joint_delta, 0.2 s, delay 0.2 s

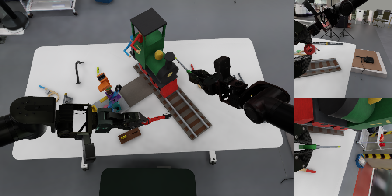R joints -74 -57 105 -87 -82 0 0, 600 -204 97, 68 48 -56, 55 -83 -5, 9. L joints -81 66 -106 -117 -24 -25 -2, 346 9 206, 11 -90 -42, -17 40 -90, 23. Camera 161 -12 856, 39 1 -92, 0 -100 -1

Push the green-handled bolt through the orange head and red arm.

R479442431412477582493491 L527512494571508432599477
